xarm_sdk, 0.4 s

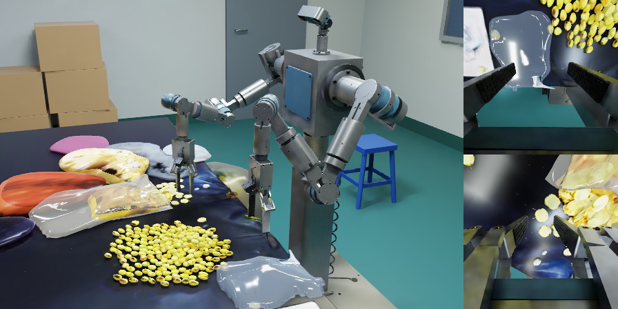R 501 -160 53, 0 0 -100, 71 -71 0, 50. L 417 403 160, 2 -1 -100, 3 -100 1, 93. Camera 940 1617 870, -32 -88 -34, -94 34 0
right.set_servo_cartesian([501.4, -159.5, 52.8, -179.9, -0.1, 44.9])
right.set_gripper_position(455)
left.set_servo_cartesian([417.4, 402.7, 160.0, 179.3, -1.3, 1.5])
left.set_gripper_position(848)

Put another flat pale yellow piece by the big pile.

right.set_servo_cartesian([501.6, -160.1, 44.8, -180.2, -0.4, 45.1])
right.set_gripper_position(467)
left.set_servo_cartesian([415.5, 406.0, 158.9, 179.4, -1.2, 1.5])
